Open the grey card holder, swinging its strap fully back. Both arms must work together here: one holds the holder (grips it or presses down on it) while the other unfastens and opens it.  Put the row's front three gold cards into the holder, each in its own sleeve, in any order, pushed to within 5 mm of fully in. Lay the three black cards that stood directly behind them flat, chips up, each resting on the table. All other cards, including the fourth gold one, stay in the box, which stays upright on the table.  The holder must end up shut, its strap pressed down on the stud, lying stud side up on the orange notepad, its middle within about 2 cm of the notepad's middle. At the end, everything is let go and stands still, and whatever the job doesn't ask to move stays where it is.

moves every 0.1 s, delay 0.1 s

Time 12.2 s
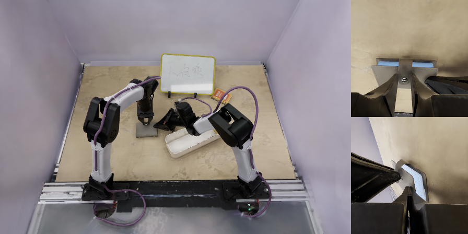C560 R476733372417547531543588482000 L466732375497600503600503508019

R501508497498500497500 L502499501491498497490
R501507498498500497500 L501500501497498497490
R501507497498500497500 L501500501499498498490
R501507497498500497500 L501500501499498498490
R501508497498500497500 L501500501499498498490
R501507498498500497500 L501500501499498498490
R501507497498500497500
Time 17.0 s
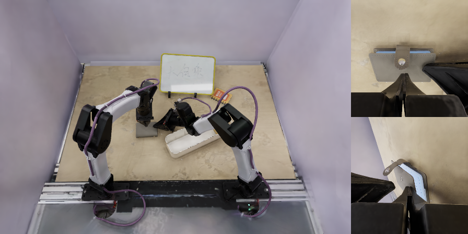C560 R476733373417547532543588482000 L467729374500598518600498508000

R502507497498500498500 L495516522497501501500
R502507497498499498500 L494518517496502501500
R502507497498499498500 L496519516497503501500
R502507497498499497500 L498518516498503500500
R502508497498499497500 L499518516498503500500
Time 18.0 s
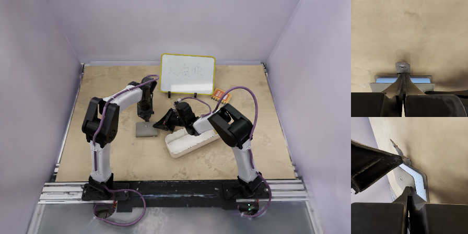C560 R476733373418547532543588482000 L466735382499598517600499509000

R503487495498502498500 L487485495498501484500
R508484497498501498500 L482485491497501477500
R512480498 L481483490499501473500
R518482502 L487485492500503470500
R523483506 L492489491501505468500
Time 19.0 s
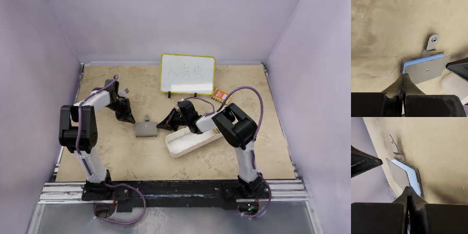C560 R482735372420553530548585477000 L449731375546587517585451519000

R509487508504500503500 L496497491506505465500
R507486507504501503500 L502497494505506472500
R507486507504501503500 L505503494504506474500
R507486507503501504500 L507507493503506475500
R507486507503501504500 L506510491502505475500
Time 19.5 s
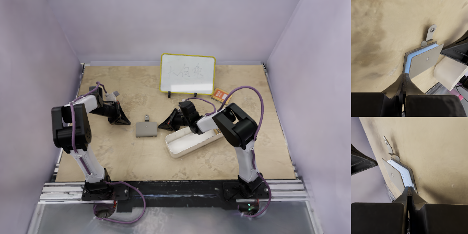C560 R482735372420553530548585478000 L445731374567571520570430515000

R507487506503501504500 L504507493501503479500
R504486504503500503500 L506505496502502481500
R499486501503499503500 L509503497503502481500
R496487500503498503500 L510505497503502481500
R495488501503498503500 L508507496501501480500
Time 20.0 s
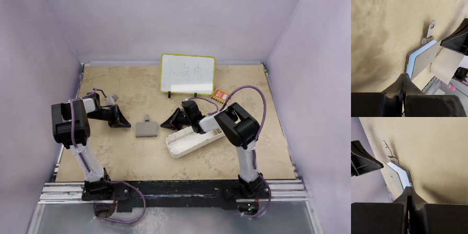C560 R485735374421552532547585477000 L445734372577561520559421515000

R495489501503498503500 L508507497501501480500
R496490502503499502500 L507503498502501483500
R496492502502500502500 L506500498502501486500
R497494503 L505497498502501488500
R498497503 L505496498502501490500
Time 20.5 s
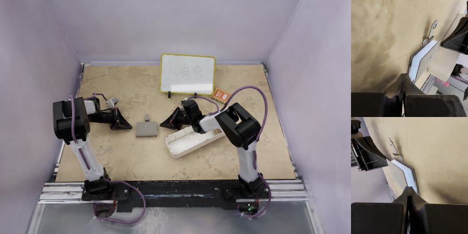C560 R484732374420551532546586479000 L446737372582554520552416515000

R499499503 L505497498501501490500
R499499502 L504498498500501491500
L504498498500500491500
L503496499500500493500
L503493500501500495500
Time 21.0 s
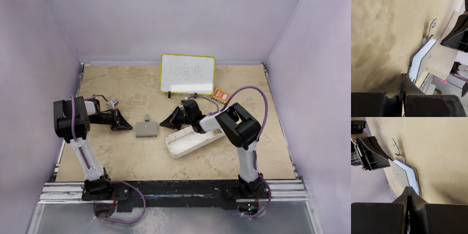C560 R484732374419550532545587480000 L446737371585549520547413514000

L503494500
L502497500
hold
hold
hold
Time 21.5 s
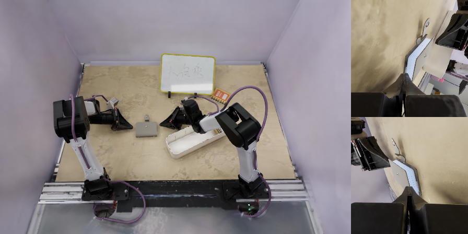C560 R484732374419550532545587480000 L447736372587546521544411512000

hold
L507500502
L514500503499501501500
L517501503
L518501502
R500502500500495499500 L514501501
R499502501500490498500 L509500502
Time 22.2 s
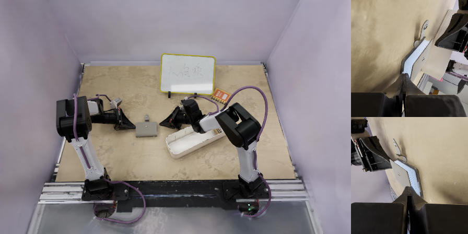C560 R484731375419549532545587480000 L452737372587546518544411514000

R498502500499485498500 L506498503
R500509496498481497500 L504496504
R503519490496480495500 L504491503502499502500
R505526484494478494500 L504486502503500502500
R502526481493479493500 L505480500503500502500
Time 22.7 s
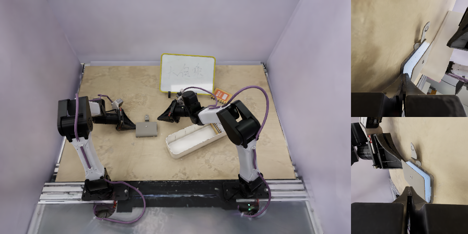C560 R481726379414546522546589491000 L453737372587546519543411515000

R499523481494479493500 L505477499503500502500
R497521482494484494500 L506476496
R496522482494489495500 L506477493
R495524481494493496500 L506480490
R493523483494495496500 L506483489
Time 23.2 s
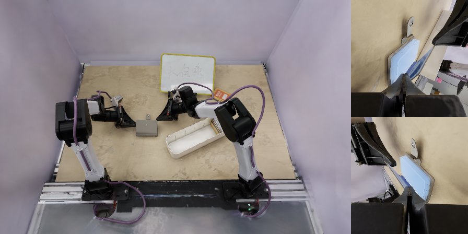C560 R479727379414549511549587497000 L453729372587545521544411512000

R489523483494495497500 L505486487
R487521485495495497500 L505487485
R490523487495496497500 L505489483
R495525489495497497500 L504489481
R498524490495498497500 L506489482505505504500
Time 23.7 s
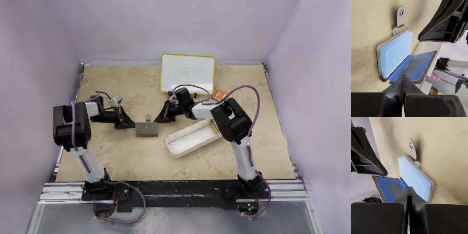C560 R476730377414550507550587497000 L455726367587545520544411513000

R499520491496498498500 L507489483510511506500
R499516491496498498500 L507490484516517509500
R499514491497498498500 L506493483519520511500
R499514491497498498500 L503494485522521512500
R499514491497498498500 L500495486523521513500
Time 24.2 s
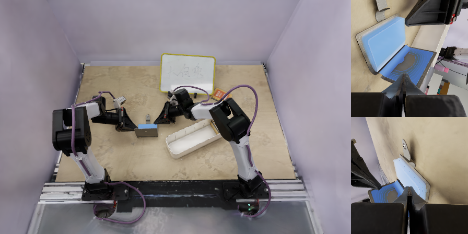C560 R476732376414551507550586496000 L458722362588546513547412497000

R499513492497498498500 L500497486524521514500
R500511493497499499500 L500499486524521514500
R501507495 L500500485524522514500
R501507496 L499502485524522514500
R501507496 L499504484523522515500
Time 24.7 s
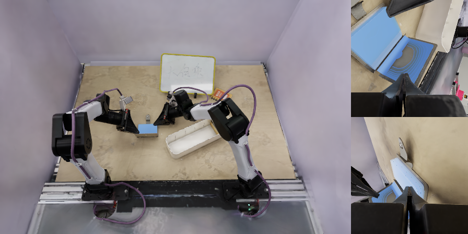C560 R475733375414551505550586496000 L460721356585553505551422464000

R502507496 L499506483523521515500
R502506496 L499508482522521515500
R502506496 L498511482521521514500
R502506496 L498512484521521514500
R502506496 L498514485522521514500
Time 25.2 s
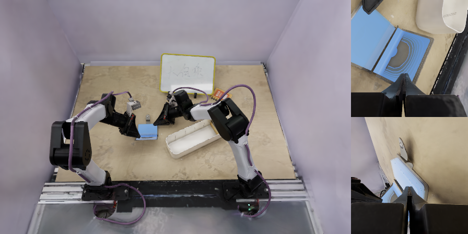C560 R475733375414550505550587496000 L462721350578563499545443431000

R502506497 L498514486522521514500
R503506498 L499515490523520514500
R503506499 L499516494524520514500
R503506499 L499517496525520514500
R503498499 L498518499525520514500
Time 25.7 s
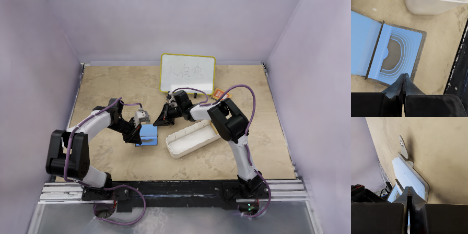C560 R475733374413550503549587495000 L464725343570572494530464411000

R504490500 L497518503525519513500
R508487500 L497518506525519513500
R513485499 L497519507526519513500
R517487498 L498518511521514510500
R520489498 L498516514516508508500
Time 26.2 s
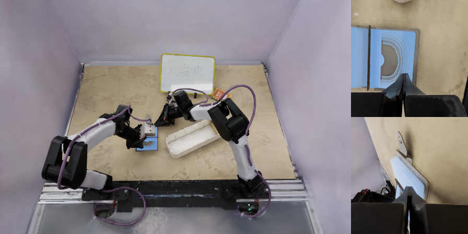C560 R476734372414551502551586494000 L466731340560579495508487401000

R519491500 L497514518511503505500
R515493501 L496513515508500505500
R513495503503501500500 L495515510506500505500
R512498503503501500500 L495514507505499504500
R511498504503501500500 L495512507504499504500
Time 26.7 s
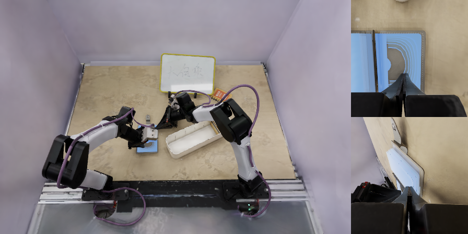C560 R478734370414551501551586494000 L466733342559580498505494400000

R511501504 L496512507504499504500
R511503504 L496512506504499504500
R510503504 L496511506504499504500
R510503505502502498500 L495509506503499504500
R510503505501502498500 L495507506503499504500
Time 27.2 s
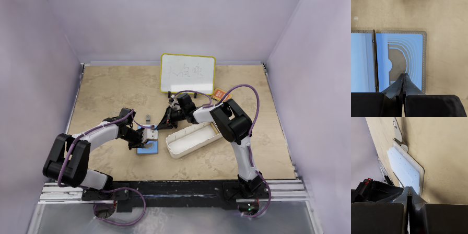C560 R479734369413549501549587495000 L466735343560580499506495400000

R510503505501502497500 L495507506503499504500
R510503505501502497500 L496506505503499504500
R510503506501502497500 L496506505503499504500
R510503506501502497500 L496506505503499504500
R510503506501503497500 L496505505503499504500
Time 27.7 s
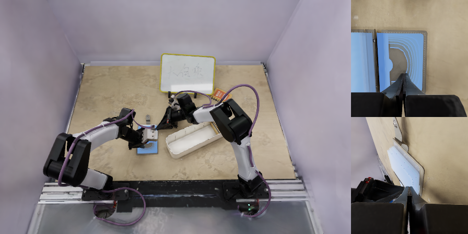C560 R479734369413549501549587495000 L466736343559581500506495400000

R510503506501503497500 L496504504502499503500
R510503506501503497500 L497503503502499502500
R510496505501504497500 L498494507502501502514
R510488505501506497500 L499484510502502502509
R515488507501506497500 L499476513502502502525
R519488510501506497500 L500468518503501501516
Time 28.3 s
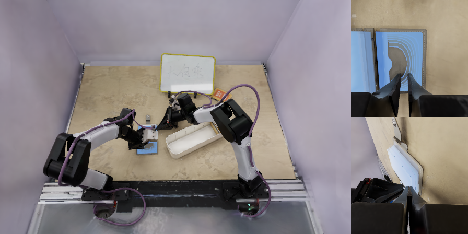C560 R481737368416554501553584492000 L466734345557582500505497400012

R515478517505504502500 L500470520500501500533
R513473522508502505500 L498475523498500500521
R510475521508502505500 L496484529497500500535
R507477518508501505500 L496491530496500500522
R504477515508501505500 L497494519497501500516
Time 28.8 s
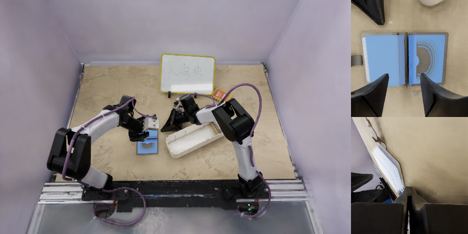C560 R485739369417556502555583488000 L466727357556583502505500400065

R502476514508501505500 L499497517497501499500
R502476514507501505500 L500498514
R502476514508501505500 L500499518
R502476514508501505500 L499498515
R502477513507501505500 L500499509
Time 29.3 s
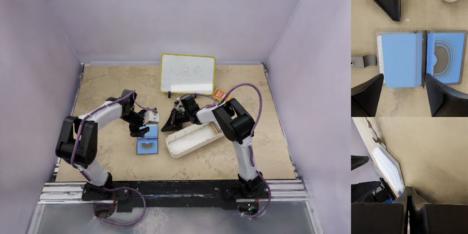C560 R486739369417556503555583488000 L465730363555584500504498400066

R499477512507500505500 L501499504
R496480509506499505500 L502499502
R494485505505499504500 L502501502500500497500
R495492502502499503500 L502503501
R496495501 L501503500
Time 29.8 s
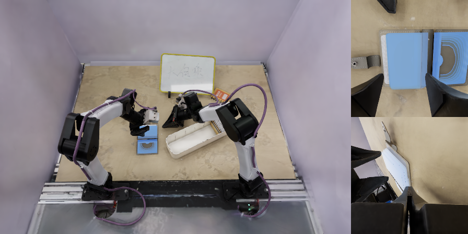C560 R487734373416553507553585492000 L465731365555584501504498400066

R497497500 L501505498
R497497500 L501506498498500497500
R497497500 L501504498499500497500
R498498501 L501502498498500497500
R499498501 L501499498
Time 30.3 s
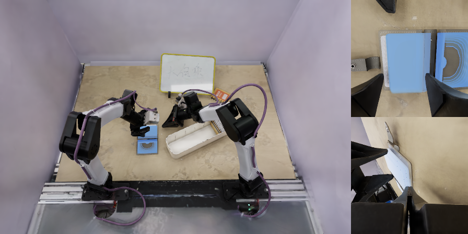C560 R486733373415552507552585493000 L465734365555584501504499400066

L501497498
L501497498
L501497498
L501497498
L502497497
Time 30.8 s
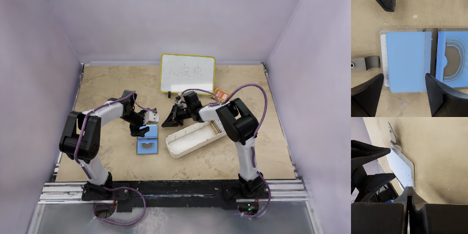C560 R486733373414551506551586493000 L464734365555584501504499400066

L503497497
L503497497
L502498497
L501498499
hold
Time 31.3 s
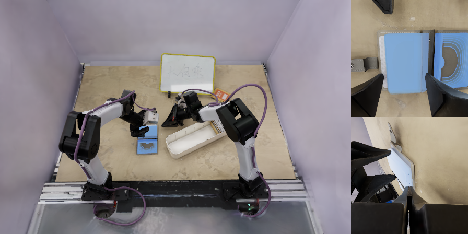C560 R486733373414551506551586493000 L465734364557582499504497400066

hold
L500499502
L500499502
L500499502
L500499502
L500499502
L500499502
L500499502
L500499502
L500499502
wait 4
L500500501501500501476
L500500501501500501476
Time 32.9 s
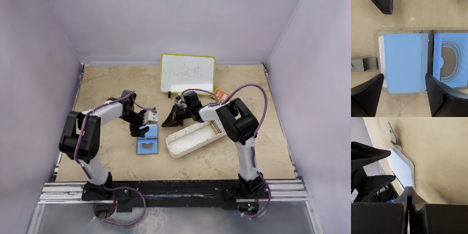C560 R486733373414551506551586493000 L465734364557582499504496400061

L500500501501500501481
hold
L499501498
L499501498
hold
L499501499
L499501499
L498501499
L498501499
L498499499505499501500
L498498498510499501500
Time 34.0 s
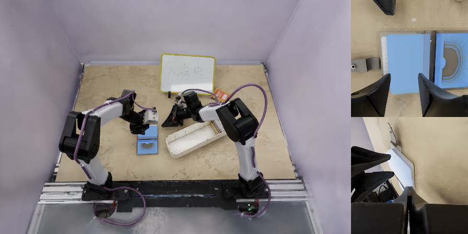C560 R486733373415552506551586493000 L465733365557582500504498400043

L498495498517499501500
L499493498522499502500
L501492500525499501500
L503491502527499501500
L503491504528499500500
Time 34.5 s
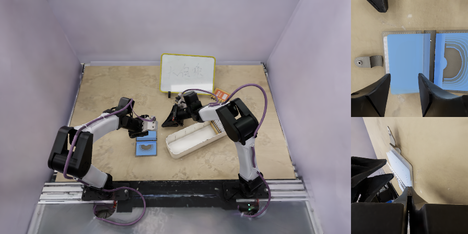C560 R486733373415552506551586493000 L464731361555581521503523403043

L503491506528499500500
L503491505529499499500
L503491505529499499500
L503491504528499499500
L503491504527499500500
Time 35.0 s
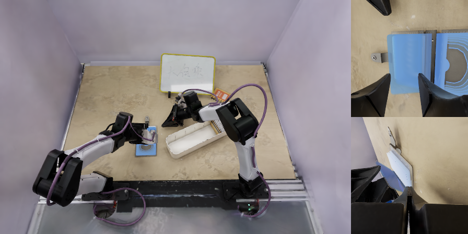C560 R486733373415552506551586493000 L464729359554570547502555416043

L503492506519499500500
L503493507512499499500
L503494507506500499500
L503494507505500499500
L503494507504500499500
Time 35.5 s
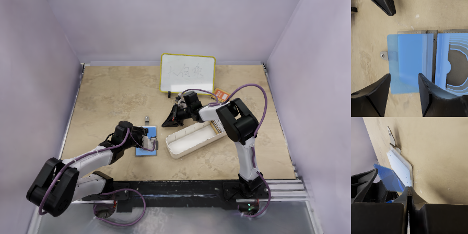C560 R486733373415552506551586493000 L464729359552564556502565424043

L504495506504500499500
L504495505503501499500
L503497504
L502500502
hold
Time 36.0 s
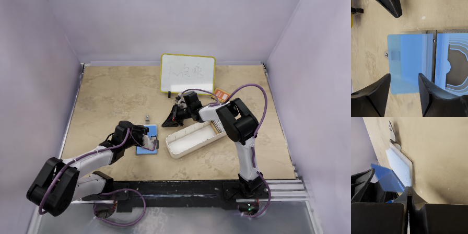C560 R486733373415552506551586493000 L465728360553562558502568426043

hold
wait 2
R492502499500499500500
R484504497500498500500
R475504497
R469505494
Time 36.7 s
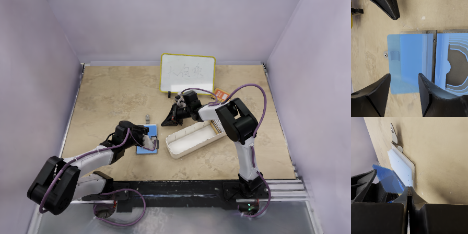C560 R484733374414551506551586494000 L465728361553562558502568426043

R471505493
R477503495
R487503499
R494502502
R496502502 L500498500500500499514
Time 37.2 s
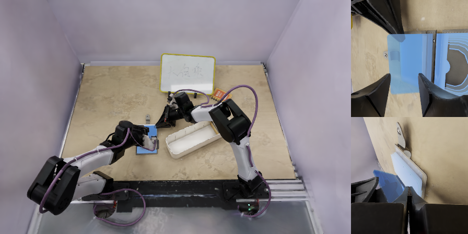C560 R476733371414551504551586494000 L465728360553562558502568426043

R497502501 L500498501500499500514
R497502501 L495493499500499500514
R497502500 L490488498
R497501500 L475485498
R497499499 L463484498
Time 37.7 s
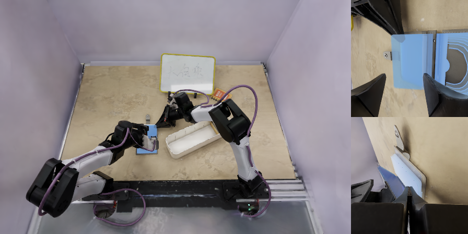C560 R476734372415552505552585493000 L464726360554561558502568427059

R497496497 L461491504490499500486
R498493496 L468498507481501500486
R499488492501496499500 L483504508474503499476
R500484488501492498500 L491510503471504498486
R499480481501486498500 L495517494468504498478
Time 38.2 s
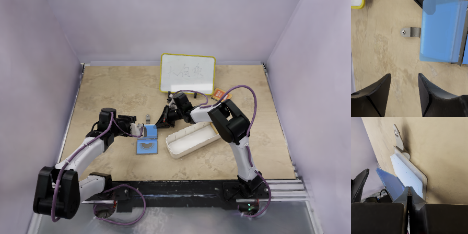C560 R475734371416553504553584493000 L451720369552567553506559419033

R498476474502481498500 L495513493469503498487
R497478466502477498500 L494512495469502498480
R498481459501475498500 L494512494469501498489
R499487456500474498500 L494513492468501498492
R500493456499474498500 L495513490468501498500
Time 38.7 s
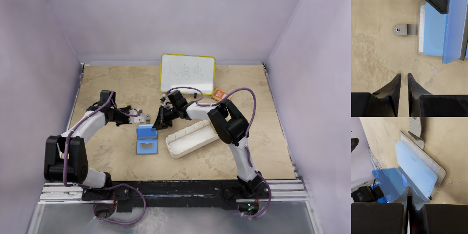C560 R472731365418556491556583505000 L450721374555577533506535407010

R500499458499474498500 L496511485475501498500
R501506459498474497500 L498509480482501499500
R509503472496484497500 L503508478484500499500
R517495485495495497500 L508507484485500499500
R528488503495506500500 L513507490485500498490
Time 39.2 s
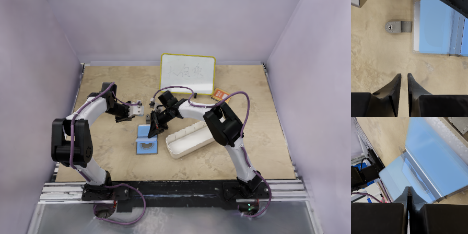C560 R470730354424559473556580520000 L449724376555582516505516401010

R534483517496514502500 L515509490484499498490
R538484529497519505500 L516509488483499498495
R533482538499520507500 L515508487484498498500
R525484535501517508500 L512506488485498499500
R518490527501514507500 L508504485487498499500
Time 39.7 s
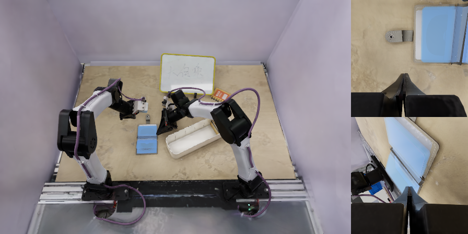C560 R480731362420558483558581506000 L453726378556583509504508400000

R515493519502512506500 L504502485489498499500
R512493515502510505500 L502502484490498499500
R511492514503509504500 L501502484491498499500
R510489513503508504500 L501502485492498499500
R509491513503508504500 L501502486492498499500
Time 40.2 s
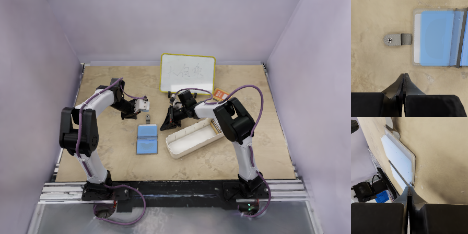C560 R484733368417555494556583498000 L455726378556583506505504400000

R507493510502508504500 L501502487493499499500
R503494509502508504500 L501501490494499499500
R502495508502508503500 L501501494496500500500
R503495507502507503500 L500501497
R504495504501505502500
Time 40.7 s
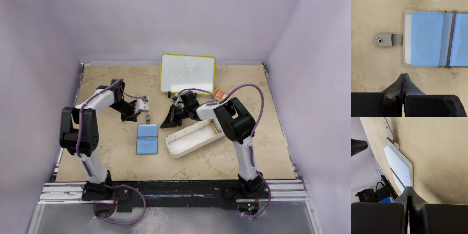C560 R484734372415553502553585495000 L455727374557582501506497400000

R505495502501503501500
R506495500 L500499502
R506496499 L500499502
R507496499 L500499502
R505495499
